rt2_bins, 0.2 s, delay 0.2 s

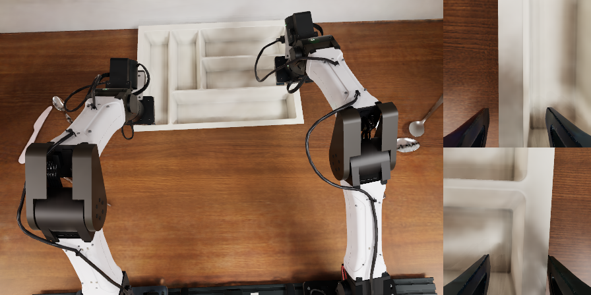R 559 -170 46, 37 1 -93, 5 -100 1, 49. L 456 229 46, 37 1 -93, 1 -100 -1, 50. Camera 18 28 898, 37 -1 -93, -3 -100 0

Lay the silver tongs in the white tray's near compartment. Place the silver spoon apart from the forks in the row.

0 122 109 138 125 136 145 105 117 134 132 128 126 135 119
